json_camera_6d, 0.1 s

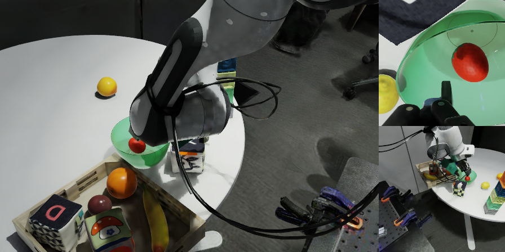R -105 11 1082, -36 43 83, -68 48 -55, 55. Camera 830, 0 -75 -66
{"arm": {"position": [-0.105, 0.011, 1.082], "rotation": [0.638, 0.760, -0.125, -0.683, 0.484, -0.547], "gripper": 0.055}}

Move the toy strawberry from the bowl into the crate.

{"arm": {"position": [-0.112, 0.015, 1.090], "rotation": [0.724, 0.687, -0.062, -0.603, 0.588, -0.539], "gripper": 0.056}}
